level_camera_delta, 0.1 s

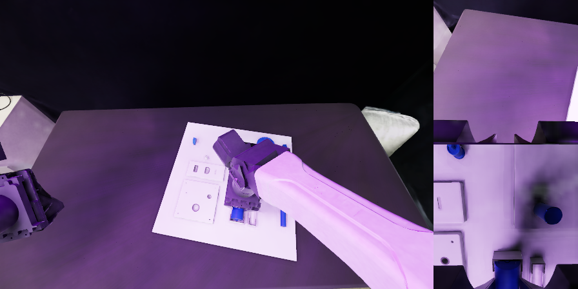R 59 515 113, 2 99 13, 98 1 -18, 29. L -323 372 80, -15 75 64, 97 0 23, 24. Camera 554, 0 85 52, 100 0 0

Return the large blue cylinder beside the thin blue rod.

R499465503508500505471 L500500500500500500501
